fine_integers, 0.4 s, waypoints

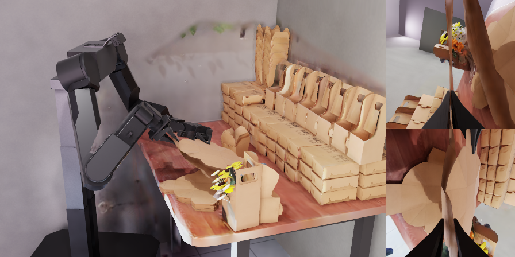R 329 -114 199, 67 22 -71, 69 18 71, 13. L 443 23 137, 39 -92 6, -24 -16 -96, 2. Camera 563 -1705 835, -10 93 -34, 99 10 0
32923,-11415,19922,15509,20374,8724,1312,44343,2292,13670,-7045,19778,-22272,152

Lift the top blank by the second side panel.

33015,-11404,20030,15669,20224,8759,1416,44637,8742,12420,-7069,19726,-22105,0
